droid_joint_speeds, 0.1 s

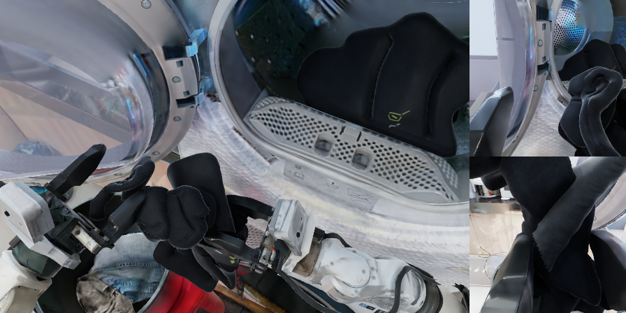R joints -32 -27 24 -45 62 41 -17, 264 59 -24, 56 83 6, 83 -56 0, 37. L joints -20 73 20 -13 -85 33 -31, 306 165 50, 65 -75 16, -76 -65 1, 76. Camera 82 71 404, 53 -9 -84, -17 -98 0

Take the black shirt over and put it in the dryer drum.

[-0.03, 0.01, -0.01, 0.01, 0.03, 0.02, -0.03, 1.00, 0.00, 0.00, 0.00, 0.00, 0.01, 0.00, 0.00, 0.00]
